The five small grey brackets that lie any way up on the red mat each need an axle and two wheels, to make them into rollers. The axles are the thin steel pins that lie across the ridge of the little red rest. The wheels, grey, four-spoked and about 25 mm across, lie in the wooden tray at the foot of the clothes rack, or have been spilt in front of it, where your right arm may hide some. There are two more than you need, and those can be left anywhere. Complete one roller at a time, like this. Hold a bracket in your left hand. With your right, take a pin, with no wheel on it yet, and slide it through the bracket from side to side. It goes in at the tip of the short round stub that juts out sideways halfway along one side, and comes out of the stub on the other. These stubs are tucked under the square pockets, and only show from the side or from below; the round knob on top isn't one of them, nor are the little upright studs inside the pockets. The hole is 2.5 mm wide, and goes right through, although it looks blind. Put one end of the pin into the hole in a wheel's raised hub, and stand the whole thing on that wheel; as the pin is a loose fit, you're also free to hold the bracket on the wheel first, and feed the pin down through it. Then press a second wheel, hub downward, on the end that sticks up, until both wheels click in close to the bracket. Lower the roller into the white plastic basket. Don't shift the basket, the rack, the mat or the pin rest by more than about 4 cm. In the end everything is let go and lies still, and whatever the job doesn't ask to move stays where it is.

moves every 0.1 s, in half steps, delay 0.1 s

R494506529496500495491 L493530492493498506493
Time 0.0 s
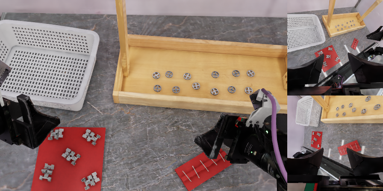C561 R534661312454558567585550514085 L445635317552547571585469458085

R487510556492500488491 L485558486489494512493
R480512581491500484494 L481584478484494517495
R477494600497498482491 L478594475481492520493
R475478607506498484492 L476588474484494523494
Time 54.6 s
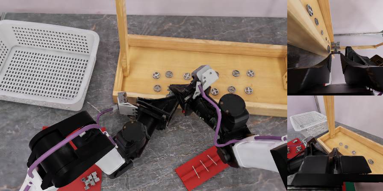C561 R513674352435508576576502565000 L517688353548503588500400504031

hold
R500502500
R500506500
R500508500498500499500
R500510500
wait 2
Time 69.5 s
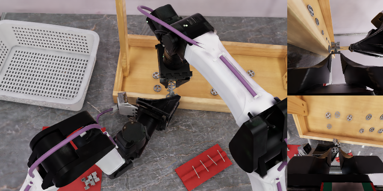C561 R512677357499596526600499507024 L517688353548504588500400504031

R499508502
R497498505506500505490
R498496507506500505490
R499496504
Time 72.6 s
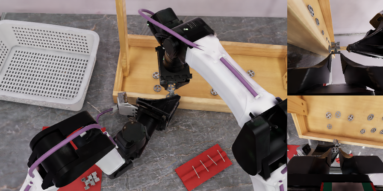C561 R512679357497596528600501507024 L517688353548504588501400504031

R500506500
R500506500
R500506500
R500506500
R500506500
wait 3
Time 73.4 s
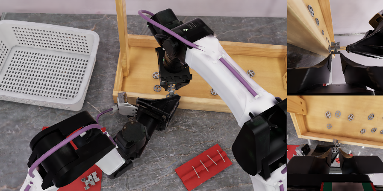C561 R512679357498596527600500507024 L517688353548504588501400504031

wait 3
R502506499
R502512501
R502518501
R501516504
R500518500
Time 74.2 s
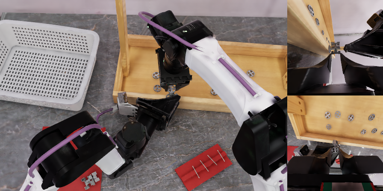C561 R512681357498596527600500507024 L517688353548504588501400504031

R500516500
R500510500
R498508501
R498510501
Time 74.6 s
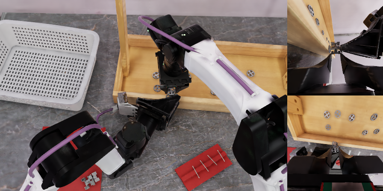C561 R512684357498596527600500507024 L517688353548504588501400504031

R498512501
R500512500
R500512500
R498512501
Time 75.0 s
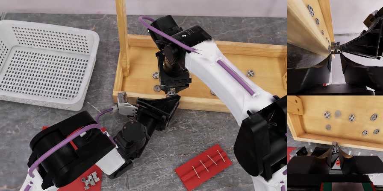C561 R512684357498596528600500508024 L517688353548504588501400504031

R498512501
R500512500
R500512500
R500512500
R498512501
R498506501
R500500500
R498500501498502501514
R500500500498502501513
R498500501498502501512
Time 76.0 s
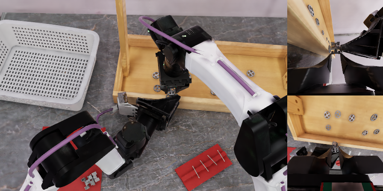C561 R512684357498596528600500508030 L517688353548504588501400504031

hold
hold
hold
hold
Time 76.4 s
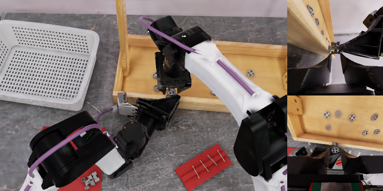C561 R512685357498596527600500508036 L517688353548504588501400504031

R500494500
R500494500
R501484498
R501476498
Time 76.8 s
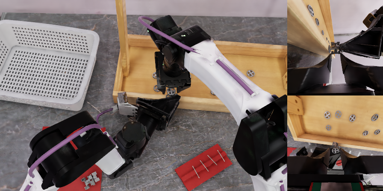C561 R512685357498596527600500508036 L517688353548504588501400504031

R501464498
R503462497
R504494520503500497500 L496496495
R506526542506500498500 L493492492
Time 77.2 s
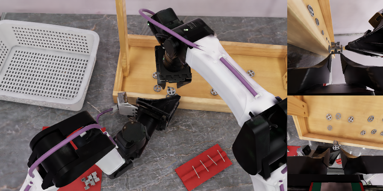C561 R511678359496596529600502507036 L517688353548504588501400504031

R509548552507500496500 L492488488
R511558572514500498500 L489484484
R507550588520498498500 L484480482
R503538589525498499500 L486478481
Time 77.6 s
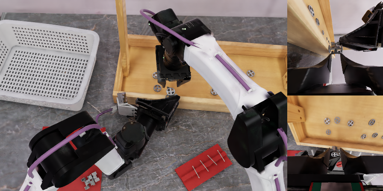C561 R512685364497596529600501506036 L516688352548504588501400504031

R501538589525498499500 L468474463499502511490
R502536591527498498500 L453474445496506522490
R504532591527498498500 L441476434494508531490
R504538586527498498500 L439466443494512537490
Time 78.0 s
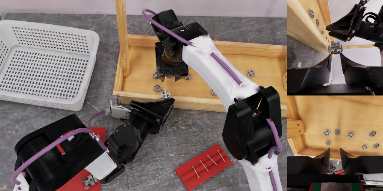C561 R512693373496594534600502506036 L511684348548506588504400505031

R506544577524498497500 L438470453493514546490
R504536563520498498500 L449494463491514546490
R505522544516498497500 L451498483487514550490
R505508532513498496500 L451508502485516554490
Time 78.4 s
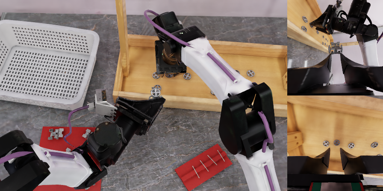C561 R512700381496592540600502506036 L504669342551509586514401502031

R505496526513500496500 L450514508479516558490
R506496521512500497500 L445500520483518555490
R506496519509500495500 L445498525483520555490
R507498517509500495500 L447516520482520551490
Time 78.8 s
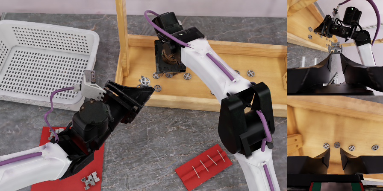C561 R512701383495591542600502507036 L496662347551521584532405504031

R506498513507500496500 L439536520478520552490
R505498511506500498500 L435544519480522552490
R505502503 L431542522481522549490
R504504499 L427534528484522546490
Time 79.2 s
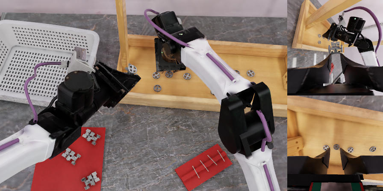C561 R512700385496589545600501507036 L486661354548535580551414507031

R503502497 L431532528484524544490
R501494498 L433536528484524544490
R499494498 L431546528480524545490
R499494498 L429552527480524545490
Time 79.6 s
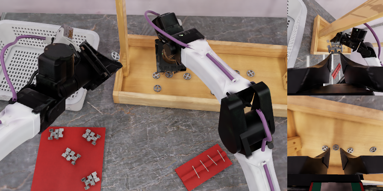C561 R513701385497589545600500507036 L475659363545545577565424506031

R500492500 L429548527479524544490
R500492500 L427544528481522543490
R500492500 L427542528481522543490
R498492499 L428542525481522541490
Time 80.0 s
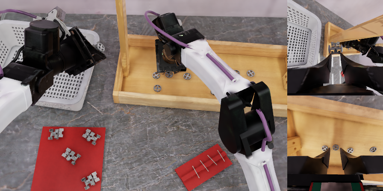C561 R513701385497590544600500507036 L464660372540556572578438505031

R498492499 L428552525479522542490
R498492499 L430564523477522544490
R498492499 L437568514478522540490
R498492499 L444584508478520540490
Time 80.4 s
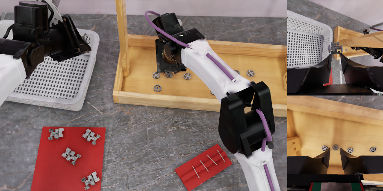C561 R513701385497590544600500507036 L454663380533566568589454501031

R498492499 L445594506480518539490
R498494499 L446596509482516539490
R498492499 L444600514485516540490
R498494499 L440598517485514540490
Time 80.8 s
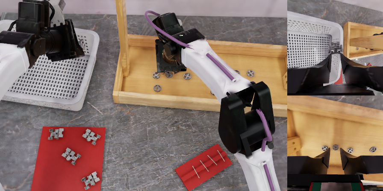C561 R513701385497590544600500507036 L448674383527574561595469496031

R498494499 L439594520487514541490
R498494499 L441592519487514541490
R498494499 L446588514487512539490
R498496499 L451580510488512537490
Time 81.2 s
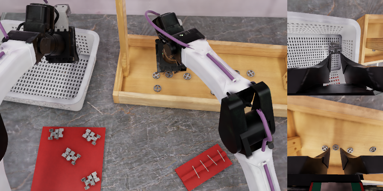C561 R513701385497589545600500507036 L442687388517580557598485491031

L458566506490508530490
L467554501494506521490
L475546501495504512490
L480542502496502507490
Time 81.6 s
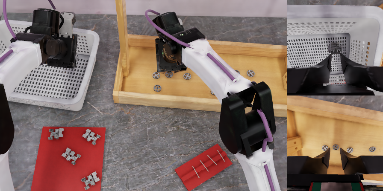C561 R513700385497589545600500507036 L439695389510584554599496486031

L480548497495500506490
L481552491491500505490
L482554489491500505490
L483556484489500505490
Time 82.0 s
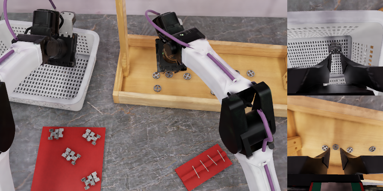C561 R513701385497589545600500507036 L438697391510582556599498485031

L484558482489500505490
L484556480488498503490
L486550479488498503490
L486542481488498503490
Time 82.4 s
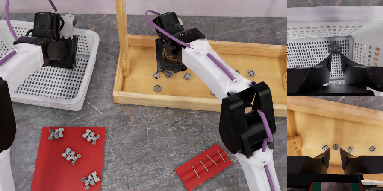C561 R513701385497589545600500507036 L437699392510582556599498485031

L486538481488498503490
L486538481488498503490
L486538479488498503490
L486536481488500503490
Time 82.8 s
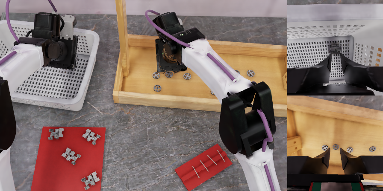C561 R513701385497589545600500507036 L437700392510583556599498486031

L489526484492500502490
L495512491
L500502494
L501496498
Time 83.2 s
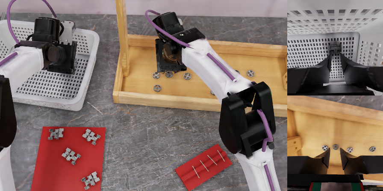C561 R513701385497589545600500507036 L435705390508585552599499486031

L501496498
R501502502 L503496497500500500524
R501504502 L501496498500500500524
R501506502 L501496498500500500522
R501508502 L501496498
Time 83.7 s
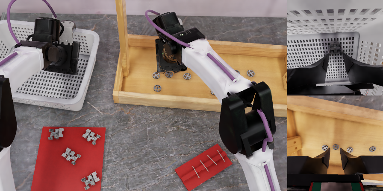C561 R513701385497589545600500507036 L435705390508585552599499486052

R501510502 L501484498
R501510502 L501472498
R501512502 L501458498
R501514502 L501442498
R501516502 L506418484500506500500
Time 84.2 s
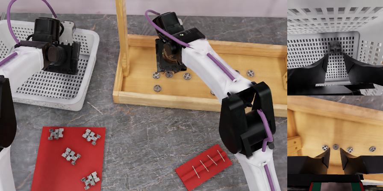C561 R513701385497589545600500507036 L435705389508585551599499486053

R501516502 L513394473502512501500
R501518502 L517374466506518500500
R501518502 L516388477510516499500
R501520502 L519396472508518498500
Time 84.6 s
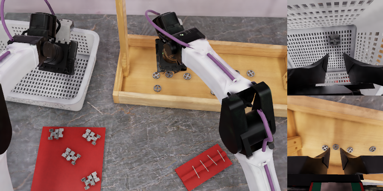C561 R513701385496589545600500507036 L434696384508587549599501483053

R501520502 L525406464503520497500
R502522501 L531406449499524496500
R502522501 L531416462501522496500
R502524501 L534408459503524495495
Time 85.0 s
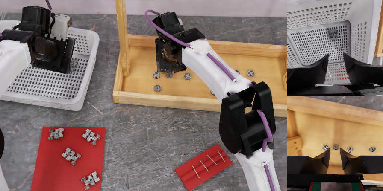C561 R513701385496589545600501507036 L435686378510587548597502477053

R502522501 L535404456505524494495
R502522501 L536400446503526495500
R502524501 L540406430505528494500
R502524501 L542414421505530494500
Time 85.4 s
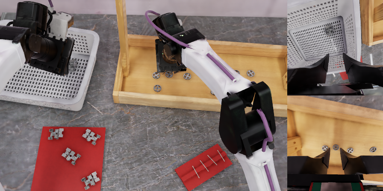C561 R513701385496589545600501507036 L438677371513588546595502468049

R502522501 L540432415502528493500
R502516501 L541462405496528495500
R503512503 L540484401494526495500
R503510503 L541496398493526496500
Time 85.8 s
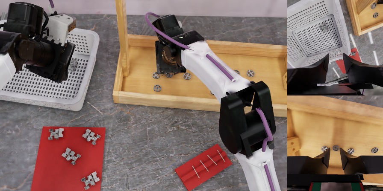C561 R513703385496589545600501507036 L442668358519587546590503457049

R502510501 L534492425496522495500
R502510501 L536486429498522494500
R504510499 L534486425500522494500
R504510499 L540490407498524494500
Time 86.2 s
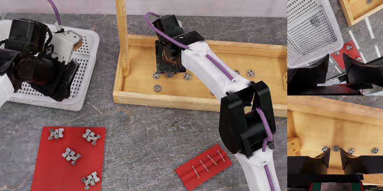C561 R513703385496589545600501507036 L445668347522588543586503450049

R502510499 L534488425498520494500
R502506499 L533486428498520494500
R500504500 L532494426496520495500
R500504500 L535502406493524496500
